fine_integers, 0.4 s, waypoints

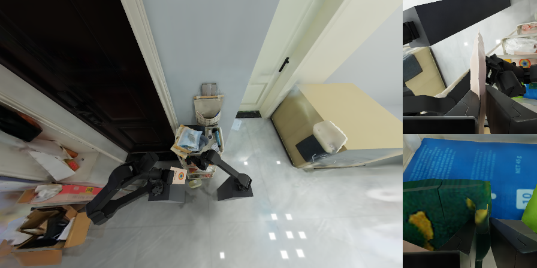R 306 56 24, 68 31 -66, 28 -95 -15, 8. L 36 158 453, 8 -61 -79, 29 77 -56, 2. Camera -107 -1 1094, 53 -2 -85, -4 -100 0
30640,5600,2444,-26421,-2988,-11376,761,3643,15784,45304,3728,28009,-9297,177

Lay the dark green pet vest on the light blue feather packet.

30434,5445,3685,-26463,-2802,-11185,0,3643,15789,45300,3723,28017,-9288,0
